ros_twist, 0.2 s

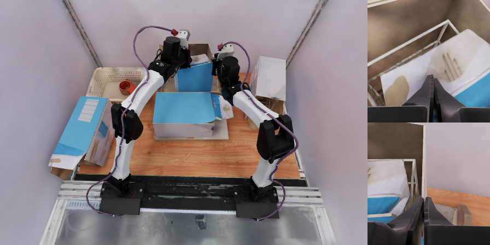R 544 -115 311, 98 20 -6, 20 -98 0, 3. L 564 2 303, 83 -45 -33, -41 -89 19, 0. Camera -175 -3 952, 51 3 -86, 3 -100 -2

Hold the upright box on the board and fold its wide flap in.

right_twist: {linear: {x: 0.000, y: 0.000, z: 0.000}, angular: {x: 0.00, y: 0.00, z: 0.00}}
right_gripper: {position: 0.000}
left_twist: {linear: {x: -0.022, y: 0.013, z: 0.110}, angular: {x: -0.05, y: -0.14, z: 0.01}}
left_gripper: {position: 0.000}
